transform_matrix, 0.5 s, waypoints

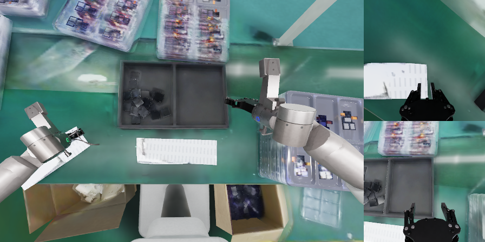R 464 -209 179, 47 15 -87, 4 -99 -14, 67. L 333 418 39, 18 19 -96, 62 -78 -4, 25. Camera 289 16 751, 16 -4 -99, 1 -100 5
right matrix: 0.883 0.041 0.468 0.464 -0.032 -0.989 0.147 -0.209 0.468 -0.145 -0.872 0.179; gripper: 0.067
left matrix: 0.761 0.622 0.182 0.333 0.593 -0.782 0.191 0.418 0.261 -0.037 -0.965 0.039; gripper: 0.025

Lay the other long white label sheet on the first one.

right matrix: 0.883 0.039 0.467 0.464 -0.033 -0.989 0.145 -0.209 0.468 -0.144 -0.872 0.179; gripper: 0.069
left matrix: 0.761 0.623 0.182 0.332 0.594 -0.782 0.192 0.420 0.261 -0.038 -0.965 0.010; gripper: 0.024
